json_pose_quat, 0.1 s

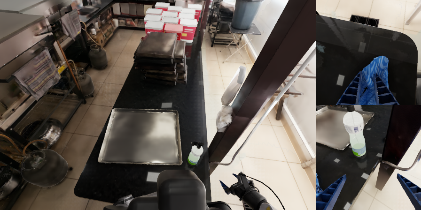R 244 -416 204, 76 31 -57, 37 -93 -1, 101. L 168 -216 28, 4 -63 -77, -100 -8 1, 21. Camera -61 57 1240, 67 -3 -74, -3 -100 2
{"right": {"position": [0.244, -0.416, 0.204], "rotation": [0.090, -0.872, -0.164, -0.453], "gripper": 0.101}, "left": {"position": [0.168, -0.216, 0.028], "rotation": [0.232, 0.692, -0.639, 0.244], "gripper": 0.021}}

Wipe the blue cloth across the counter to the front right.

{"left": {"position": [0.170, -0.219, 0.027], "rotation": [0.228, 0.688, -0.644, 0.244], "gripper": 0.060}}
